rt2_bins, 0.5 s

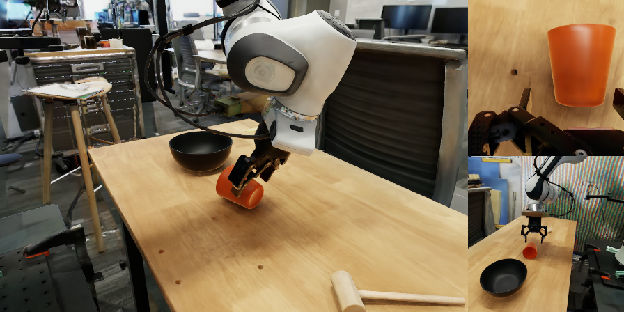R 527 53 57, -12 41 -90, 97 25 -2, 83. Camera 184 -417 380, 50 77 -40, 84 -54 0

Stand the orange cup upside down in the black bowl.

0 128 129 115 172 139 129 0
